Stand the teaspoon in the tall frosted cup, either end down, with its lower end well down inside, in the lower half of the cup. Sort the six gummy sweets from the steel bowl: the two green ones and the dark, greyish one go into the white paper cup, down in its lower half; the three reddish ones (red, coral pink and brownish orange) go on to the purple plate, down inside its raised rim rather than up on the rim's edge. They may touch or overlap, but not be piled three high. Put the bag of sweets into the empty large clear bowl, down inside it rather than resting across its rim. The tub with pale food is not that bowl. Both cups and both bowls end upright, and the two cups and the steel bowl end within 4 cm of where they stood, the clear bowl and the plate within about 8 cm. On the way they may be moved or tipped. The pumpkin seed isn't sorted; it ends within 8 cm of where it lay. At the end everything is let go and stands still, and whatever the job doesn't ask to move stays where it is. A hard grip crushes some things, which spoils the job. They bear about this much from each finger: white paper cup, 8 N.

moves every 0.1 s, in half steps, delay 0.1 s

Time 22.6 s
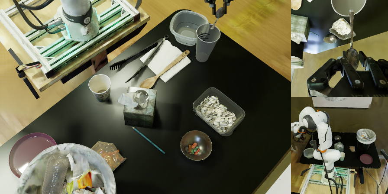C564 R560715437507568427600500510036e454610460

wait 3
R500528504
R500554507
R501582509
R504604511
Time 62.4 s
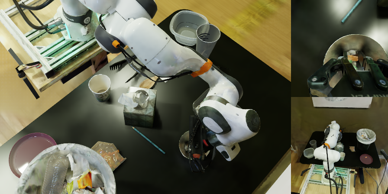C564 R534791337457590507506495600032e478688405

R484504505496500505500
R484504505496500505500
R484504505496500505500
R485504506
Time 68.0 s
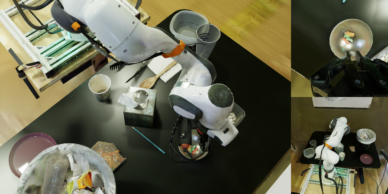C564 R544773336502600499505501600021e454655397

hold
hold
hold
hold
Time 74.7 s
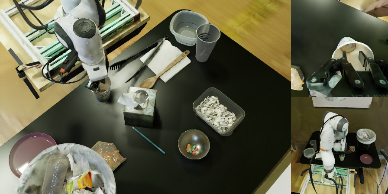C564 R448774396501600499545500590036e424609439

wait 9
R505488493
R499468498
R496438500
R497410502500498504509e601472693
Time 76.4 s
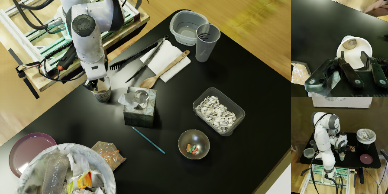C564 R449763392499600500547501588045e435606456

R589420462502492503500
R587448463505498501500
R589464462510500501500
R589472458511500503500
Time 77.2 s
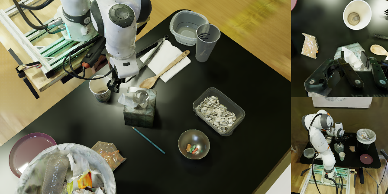C564 R471745378491599495542509590045e441606466

R605494450515502498500
R607500449517502497500
R607504449517502497500
R606512448517502497500
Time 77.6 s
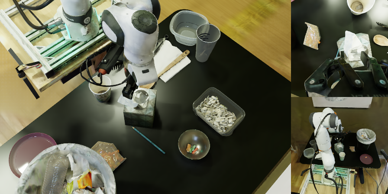C564 R483743371487599495541510591045e437607452

R607518449517504497500
R605526450518504499500
R602534452517504502500
R599542452516502504493
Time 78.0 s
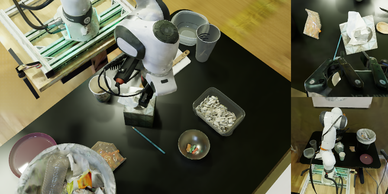C564 R496742362487599496541509591045e432612434

R595550452516502504493
R592558451515502505494
R587564451516502507500
R584572453514502508500
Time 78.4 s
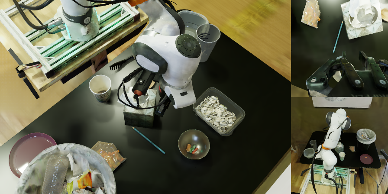C564 R510746354486599498541508591038e436622418

R582578454514502508500
R579584456512502509500
R575588458513500511500
R572594460513500511500
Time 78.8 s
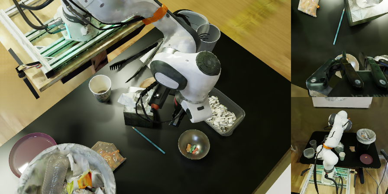C564 R519752348484599500541507591038e442632409

R570598461512500512500
R549582474511502510500
R542580478511502510500
R536576482511500510500
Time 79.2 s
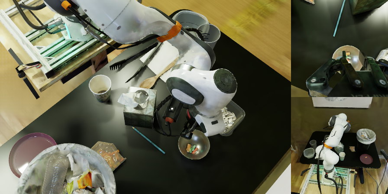C564 R529760342482598501540506591038e450643402

R534572483509500511500
R526562489508498509500
R522560494508498509500
R517556497509498508500
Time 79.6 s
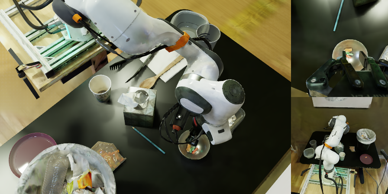C564 R533766339480598502541506591038e456651400

R513554499509498508500
R510552501509496508500
R508552502509496508500
R507550505508494509500
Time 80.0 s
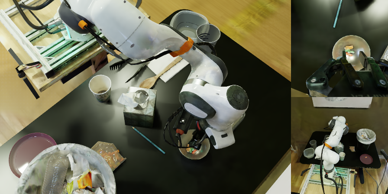C564 R536769337480598503542506590038e459656399

R507550505508494509500
R507548505508494509500
R502544508508494509500
R499540510508496509500
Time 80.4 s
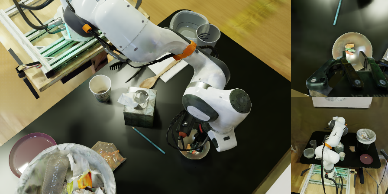C564 R538771336479598503542506590038e461660399

R495536512509496508500
R494534513509496508500
R495532515508494507500
R496532516508494507500
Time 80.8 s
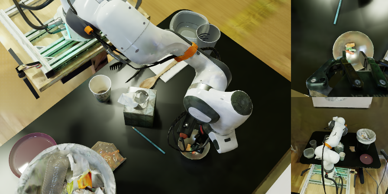C564 R538772335479598503542506590038e462661399

R497530515507496505500
R500522512505498504500
R501510506
hold
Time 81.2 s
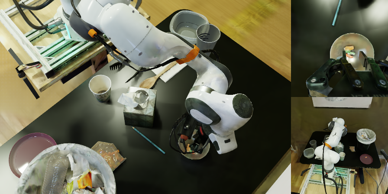C564 R537776337475597505540505592038e464664399

R500494500
R500492500
R498494501
R498496504
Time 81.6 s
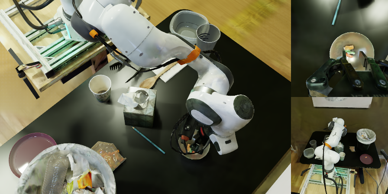C564 R538776337476597506540505592038e464665399

R498498504
R498498504
R497498502
R497498502
R497498502
R497498502
R497498502
R497498502
R497498502
R497498502
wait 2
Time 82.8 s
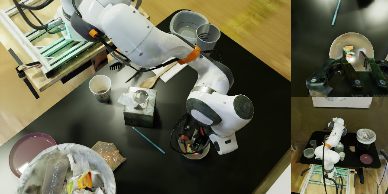C564 R537776337475597506540505592038e464665399

hold
hold
hold
hold
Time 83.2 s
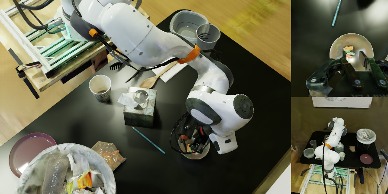C564 R537776337475597506540505592038e464664399

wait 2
R497526502
R490548503
R492548502
R494552501
R499554498
R502550496
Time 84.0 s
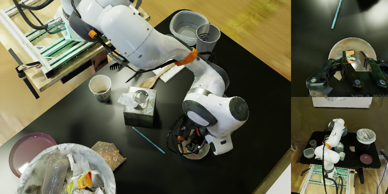C564 R534781338474596506539505592038e464665398

R504546495
R507540496
R507536496
R508532493
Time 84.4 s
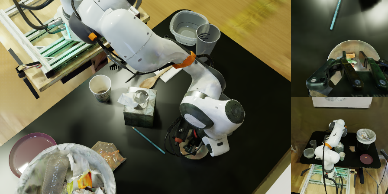C564 R533786339474596507540504592038e463667398

R508532493
R508530493
R509530492
R509530492
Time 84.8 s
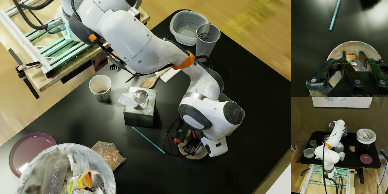C564 R532787339474596507540504592038e463667397

R509530492
R508530491
R508530491
R507530492
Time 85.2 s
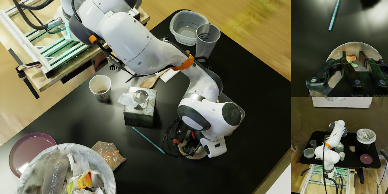C564 R532789339474596507540503592038e463668397

R508530493
R509526492
R509524492
R509522492
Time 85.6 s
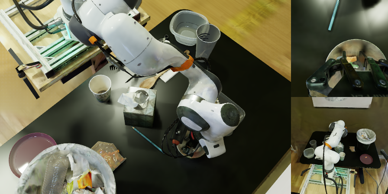C564 R531791340475596508540503592038e463669397

R511520491
R511520491
R511520491
R508518491
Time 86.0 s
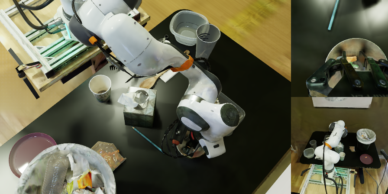C564 R532791340475597507540503592038e463669397

R507514492
R506512494
R506512494
R506512494
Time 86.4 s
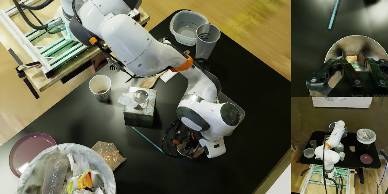C564 R532792339475597506540505592038e463669397

R504512495
R505512497499500498462
R505512497499500498462
R505512497502500499465
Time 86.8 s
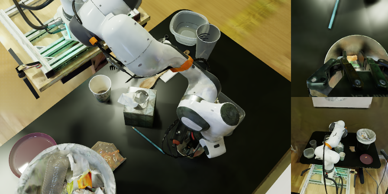C564 R532792339476597505540505592026e464669397

R503506498502500499474
R502506499502500499477
R502506499503500501477
R503506501503500501477
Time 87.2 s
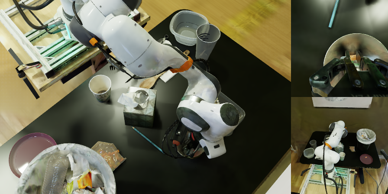C564 R533793338476597505540505592023e464670397

R503506501
R501506502
R501506502
R499506503
R505484501
R512464500
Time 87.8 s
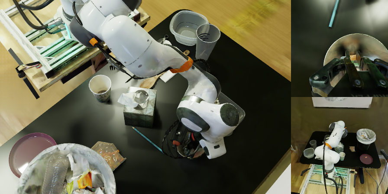C564 R533793338476597505540505591023e464670397

R520442498501500497490
R524422498500500493490
R529408495497500483490
R531398494496500472490
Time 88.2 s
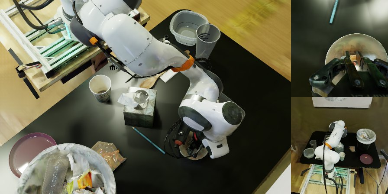C564 R537787336480598503540506591023e462668397

R528402496495500464490
R520408502496500461490
R504432514498500473490
R491454524501500486490
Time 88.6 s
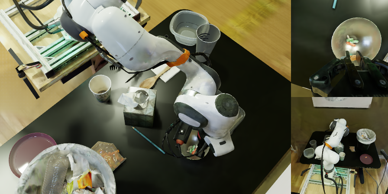C564 R543778332496600498542503591023e458662396

R488470530
R491476528
R492476526
R491474521
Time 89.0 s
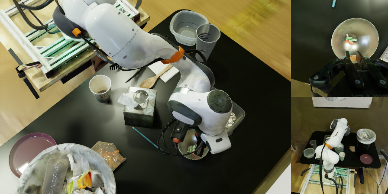C564 R543776333501600497541502591022e454658396

R490474515
R492480509
R493490504
R497500502
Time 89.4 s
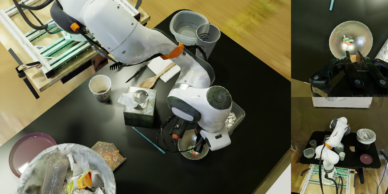C564 R542773335501600498542501591022e454655397

R498506501
R502506499
R503504498
R504504495
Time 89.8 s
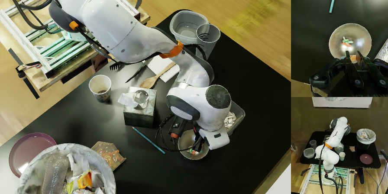C564 R541773335500600499542501591022e453654397

R504504495
R504504495
R504504495
R504504495
R504504495
R504504495
R504504495
R505502497
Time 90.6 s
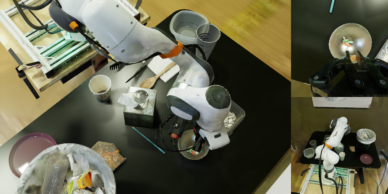C564 R541773335500600499541501591022e453654397

R503502498
R504500500
hold
hold
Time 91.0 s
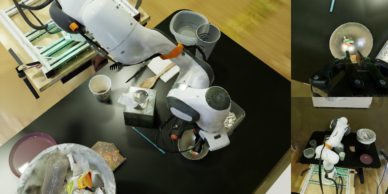C564 R542773335501600499542501591022e453655397

hold
hold
hold
hold
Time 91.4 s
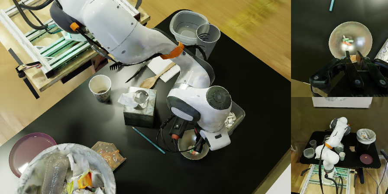C564 R542773335501600499541501591022e453655397

hold
R473488502501506502490
R449478504501514502490
R423468508501520502485
R402456515501526502494
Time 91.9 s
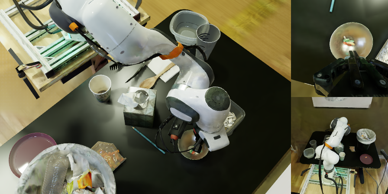C564 R540773334501600499544500590003e452654397

R391452524498528501500
R500500500500500500500
R500500500500500500500
R520508502
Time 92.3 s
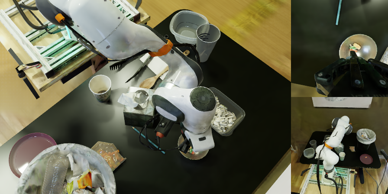C564 R532769333502600499550500586000e447648398

R511510503
R499506498
R494504497
R494502497
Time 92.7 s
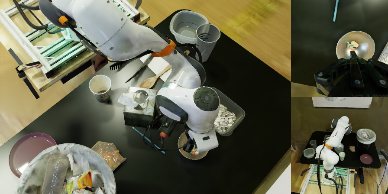C564 R534770333502600500550499587000e448649398

R494502497
R495502499
R496502500
hold
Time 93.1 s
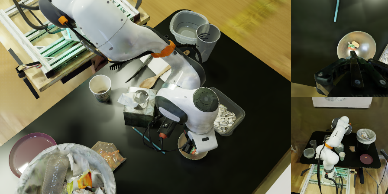C564 R534770333502600500550499586000e448650398

hold
hold
hold
hold
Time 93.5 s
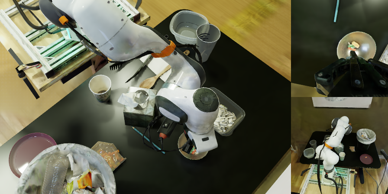C564 R534770333502600500550499587000e448650398

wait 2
R502504503504516502539
R504508507506532503538
R508512507510546506536
R512516509510554506528
